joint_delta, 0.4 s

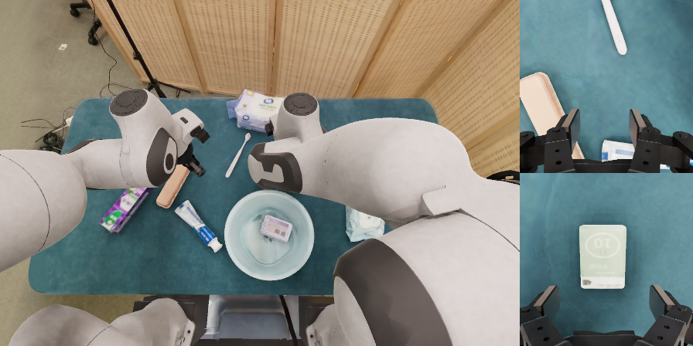R joints 27 14 -8 -139 4 152 -52, 470 -94 83, 0 0 -100, 38 -93 0, 78. L joints -21 -5 14 -151 -10 149 -2, 431 178 150, 4 -12 -99, -67 -74 6, 43. Camera 139 -24 858, 37 1 -93, 3 -100 0

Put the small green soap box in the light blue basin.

R503533502526510506515500 L543566517594595443281496
